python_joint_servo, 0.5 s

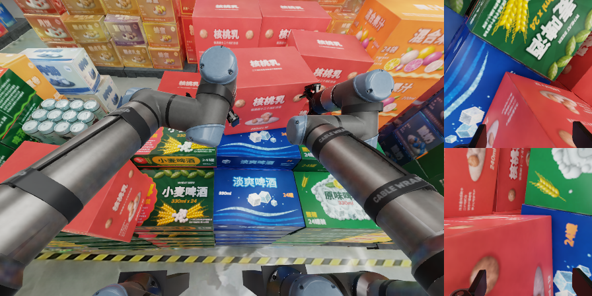R joints -90 -92 -114 -27 93 86, 609 -371 1178, 60 5 -80, -79 -7 -60, 87. L joints -107 -94 -102 -46 93 -139, 560 -46 1210, 48 -9 -87, 76 54 36, 87. Camera 90 -10 1671, 56 -4 -83, -4 -100 2
right.servo_j([-1.569, -1.603, -1.986, -0.477, 1.624, 1.493])
right.gripper.move(0.087)
left.servo_j([-1.872, -1.641, -1.773, -0.795, 1.630, -2.417])
left.gripper.move(0.087)

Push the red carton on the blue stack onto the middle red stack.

left.servo_j([-1.841, -1.729, -1.568, -0.912, 1.570, -2.709])
